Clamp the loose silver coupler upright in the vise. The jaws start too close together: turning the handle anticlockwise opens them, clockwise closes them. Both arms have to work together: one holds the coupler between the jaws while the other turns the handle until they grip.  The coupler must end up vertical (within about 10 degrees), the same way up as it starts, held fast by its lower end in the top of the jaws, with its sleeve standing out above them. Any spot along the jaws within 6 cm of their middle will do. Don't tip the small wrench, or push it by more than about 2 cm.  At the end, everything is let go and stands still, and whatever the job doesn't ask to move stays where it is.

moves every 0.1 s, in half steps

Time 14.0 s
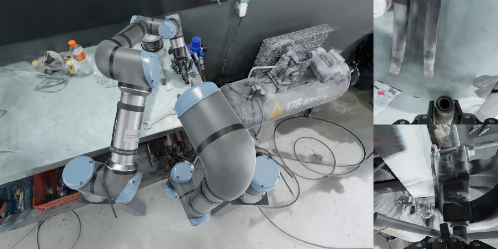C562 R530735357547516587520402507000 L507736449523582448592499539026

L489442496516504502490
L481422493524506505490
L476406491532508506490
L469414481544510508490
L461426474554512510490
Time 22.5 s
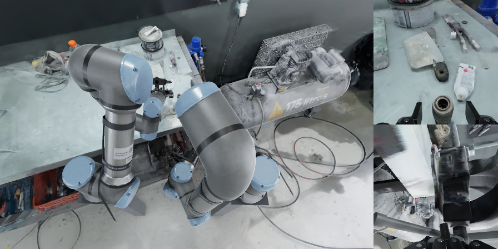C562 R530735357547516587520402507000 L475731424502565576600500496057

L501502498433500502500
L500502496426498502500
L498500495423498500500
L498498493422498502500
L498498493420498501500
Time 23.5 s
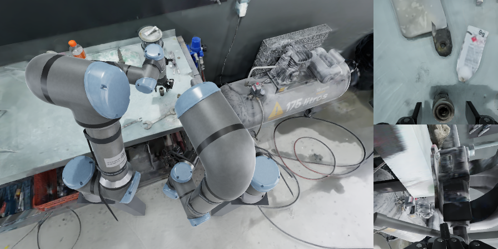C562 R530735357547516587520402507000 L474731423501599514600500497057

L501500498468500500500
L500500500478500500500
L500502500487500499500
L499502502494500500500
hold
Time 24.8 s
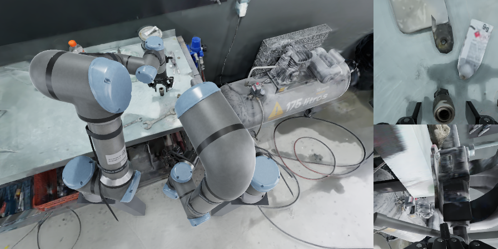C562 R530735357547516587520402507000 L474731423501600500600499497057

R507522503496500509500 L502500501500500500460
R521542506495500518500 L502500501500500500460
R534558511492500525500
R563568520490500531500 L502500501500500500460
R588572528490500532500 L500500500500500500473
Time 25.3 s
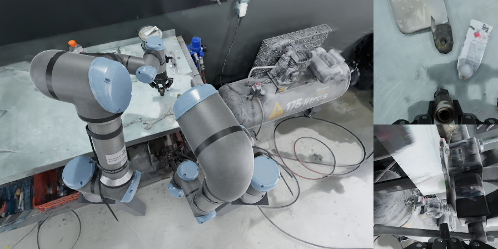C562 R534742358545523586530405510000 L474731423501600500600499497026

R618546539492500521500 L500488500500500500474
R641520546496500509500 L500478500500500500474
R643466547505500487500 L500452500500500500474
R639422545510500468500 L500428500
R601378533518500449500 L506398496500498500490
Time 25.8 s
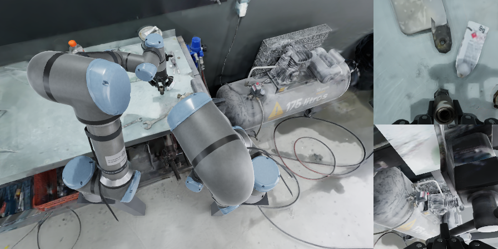C562 R553742364545524586531405511000 L475727423501600500600499497026

R567346522523500436500 L514374491500496500490
R510338502524500432500 L535364477500488500490
R463338486524500432500 L553358463500482500490
R410372467519500445500 L580370443500472500490
R374404455513500460500 L604382426500464500490
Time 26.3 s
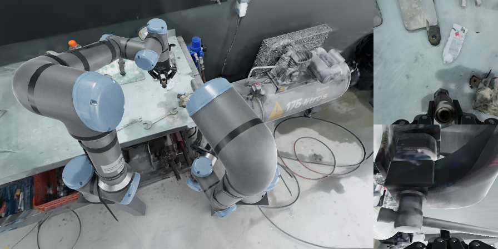C562 R556722365549501587501400500000 L479710420501600500600499503026

R356462451504500484500 L626398412500458500490
R349510448498500506500 L642410400500452500490
R371558456491500524500 L651422393502452501490
R396590464487500538500 L656432391502450501490
R430600475486500542500 L657448389500454500490
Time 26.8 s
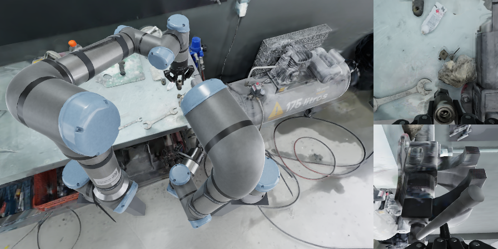C562 R534722357549501587502400501000 L502695404500600500596500528026

R456602485485500544500 L656460391500456500490
R478584491488500536500 L647476396500462500490
R491566496491500529500 L639490402499466502490
R498542499493500519500 L624498413500472500490
R502526501496500511500 L609506422500476500490
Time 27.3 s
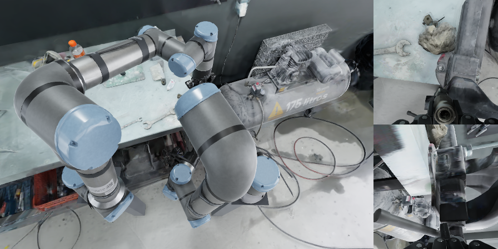C562 R530734355548515587519402507000 L524692389500600500589500546026

R502514501 L592508435500482500490
R502506501 L577510444500484500490
L559508459500488500490
L546506469500492500490
L529504481
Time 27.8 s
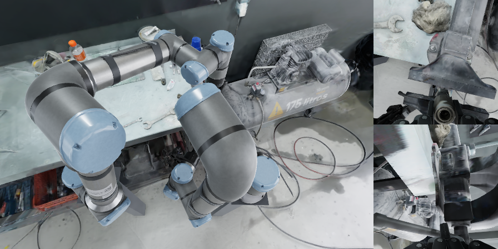C562 R530735356547517586521402507000 L535693382500600500585500553026

L518502488
L508502495
L503500497
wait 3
R502498490 L500504500
R505494481501500496500 L499508502
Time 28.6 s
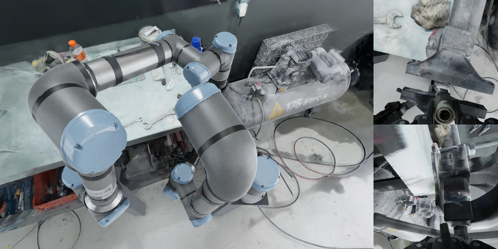C562 R530735355547517587521402507000 L536693380500600500584500554026

R510500468500500500500 L499514502
R517506455 L500520500
R523526462496500511500 L498524499
R531544471495500519500 L498526499
R539556489493500523500 L498528499
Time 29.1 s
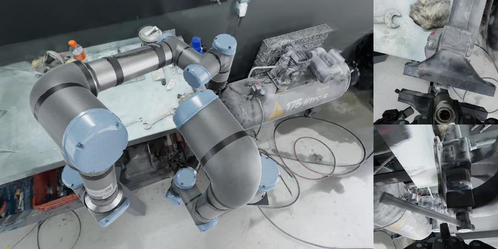C562 R533737350547519586524403508000 L536696381500600500584500554026

R543560504492500527500 L498528499
R542554525493500523500 L498526499
R537546542493500519500 L498526499
R520530548495500513500 L498522499
R505518553497500507500 L498518499
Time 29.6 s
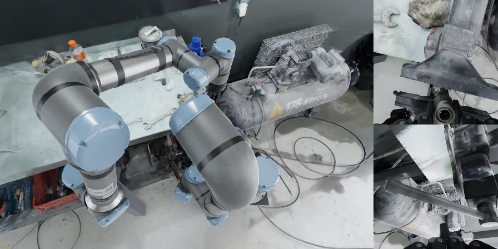C562 R538745353544527586534407512000 L536699381500600500584500554026

R487500538500500500500 L497514501
R474488522502500494500 L497510501
R465476508504500489500 L497506503
R460466497506500485500 L496504505
R456444492508500475500 L496504505
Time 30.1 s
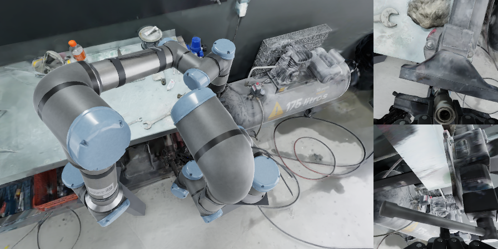C562 R536744357545526586533406511000 L536700381500600500584500554026

R455426489510500468500 L495502507
R469394492515500455500 L496502505
R484368498520500443500 L497502503
R524358511519500439500
R560354523519500439500
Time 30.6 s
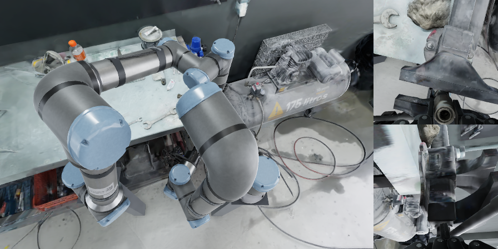C562 R532727356549507587509400503000 L536700381500600500584500554026

R600386536516500453500
R632418547511500466500
R647478553504500491500
R651530554496500511500
R622588545488500536500
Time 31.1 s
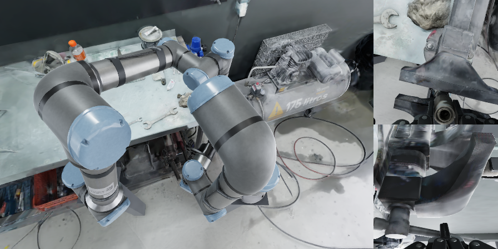C562 R550718363549496587495400498000 L536700382500600500584500554026

R593630536481500555500
R538652517477500566500
R491664501474500572500
R435642479478500562500
R392618464482500553500
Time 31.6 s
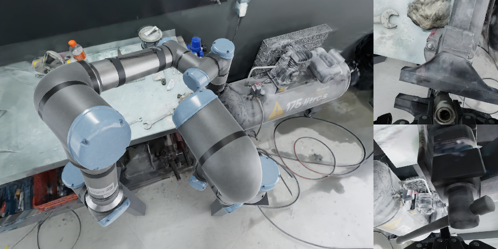C562 R555740365546521586527404510000 L536700382500600500584500554026

R363560455491500529500
R343514450499500508500
R357450455508500479500
R373400462515500456500
R419360477519500441500
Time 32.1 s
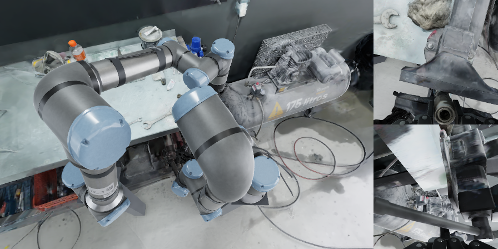C562 R535740358546521586527404509000 L536700382500600500584500554026

R461334491523500430500
R521338512522500431500
R569350527522500438500
R611396541515500456500
R641438550509500476500
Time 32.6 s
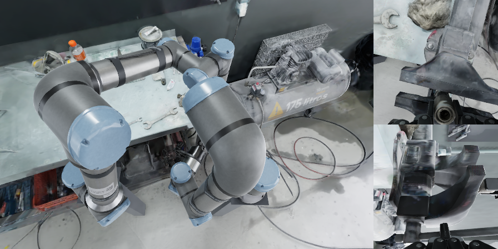C562 R537720359549498587497400499000 L536700382500600500584500554026

R647504553499500502500
R643556551491500522500
R607608539485500545500
R573644528479500560500
R514656508476500568500
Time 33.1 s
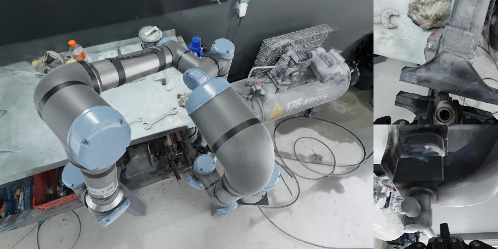C562 R557728367548507587509400503000 L536700382500600500584500554026

R467660491475500570500
R425630477480500557500
R396600468485500545500
R391560466492502527500
R393530467497500514500
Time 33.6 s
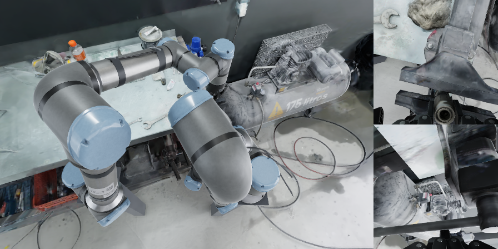C562 R547746364544528585535407512000 L536700382500600500584500554026

R414508473
R433496480501500498500
R454494486
R471494493
R482496495
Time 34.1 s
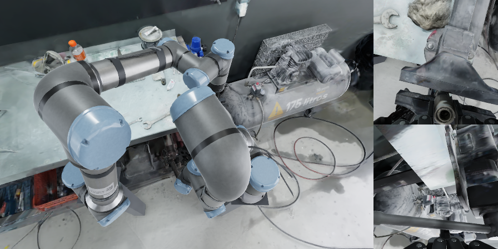C562 R538746361544528585536407512000 L536700382500600500584500554026

R490498498
R494500500
R496500500
R496502500
R496500500
R502502501 L500500500500500500540
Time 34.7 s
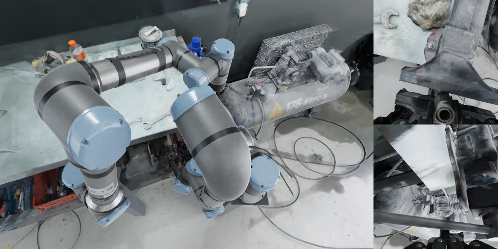C562 R538746360544528585536407512000 L536700382500600500584500554026

R507504503 L500500500500500500540
R522508504499500504500 L500500500500500500540
R534512507 L500500500500500500540
R546516498498502506500 L500486500500500500540
R552520492 L500472500500500500539
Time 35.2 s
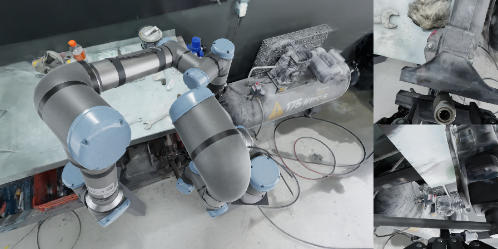C562 R541747361544529585537408513000 L536700381500600500584500554065

R553522480 L500438500500500500523
R550522470498504499500 L502406501500500500522
R543520467 L502392501500500500517
R536518469 L500388500
R527514474 L500406500
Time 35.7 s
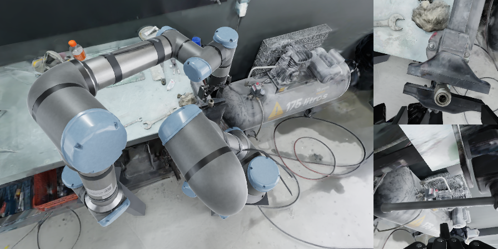C562 R548750357545530584538408513000 L536688382499600500584501554088

R521510480499504497500 L500424500
R514506486 L500448500
R509504493 L500468500
R506502496 L500480500
L500488500
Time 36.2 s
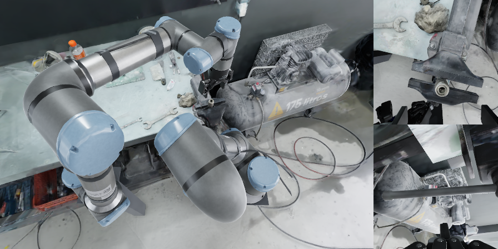C562 R550751355546530583537408513000 L536681382499600500584501554088

L500492500
L500494500
L500496500
hold
hold
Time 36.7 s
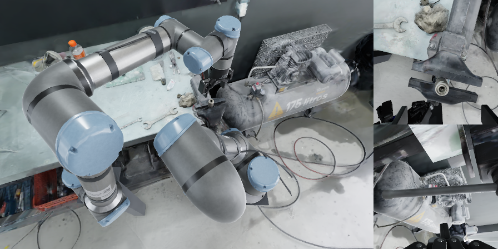C562 R550751355547530583537408513000 L536681382500600500584500554088

hold
hold
hold
hold
hold
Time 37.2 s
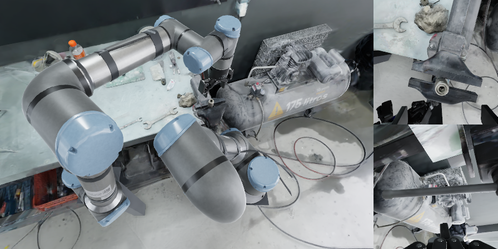C562 R550751355547530583537408513000 L536680382500600500584500554088

hold
hold
hold
hold
hold
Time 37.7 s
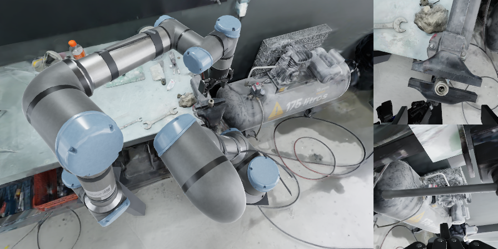C562 R550751355547530583537408513000 L536680382500600500584500554088

done
